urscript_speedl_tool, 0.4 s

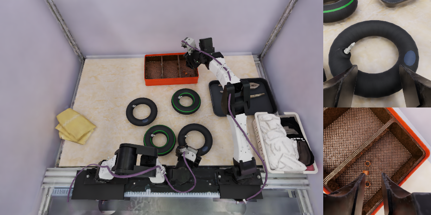R 124 874 775, -54 61 58, 66 -13 74, 25. L 113 925 284, 48 10 87, 88 -2 -48, 65. Camera 979, -3 88 48, 100 4 0

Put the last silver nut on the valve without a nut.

speedl(in_tool([-0.073, 0.017, -0.147, -0.03, -0.40, 0.22]), a=5) # right
rq_move(181) # right
speedl(in_tool([0.000, 0.000, 0.000, 0.00, 0.00, 0.00]), a=5) # left
rq_move(59) # left
